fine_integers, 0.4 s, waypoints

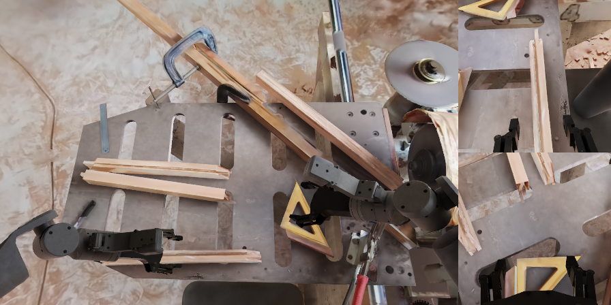R 349 -129 145, 25 62 -74, 92 -38 0, 72. L 244 149 95, 3 -73 -68, -100 -4 0, 53. Camera 140 -3 863, 42 4 -91, 2 -100 -4
34920,-12871,14471,-21662,-14496,-8321,7240,24396,14868,9463,17772,-17081,7780,5348

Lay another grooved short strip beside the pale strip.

34926,-12872,14468,-21663,-14489,-8323,7240,24077,15642,4170,18008,-17295,7403,5420
